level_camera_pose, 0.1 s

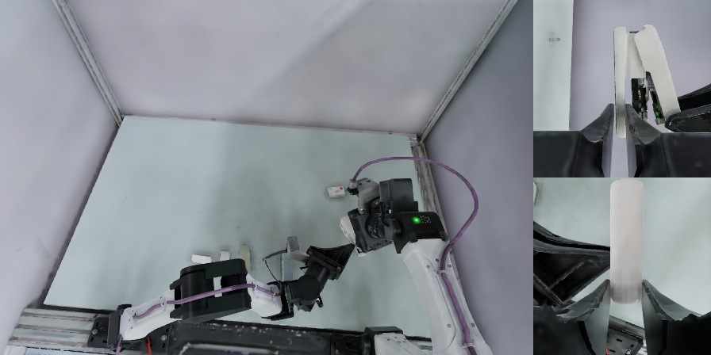R 260 757 308, -16 90 42, 92 -1 38, 28. L 234 816 307, 54 -3 84, -4 -100 -1, 9. Camera 938, 2 84 54, 100 -2 0
R565689327484590542592499538028 L559704327554497584496400499009

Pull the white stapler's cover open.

R562681335484588546593498537023 L559706327554499584499400499000
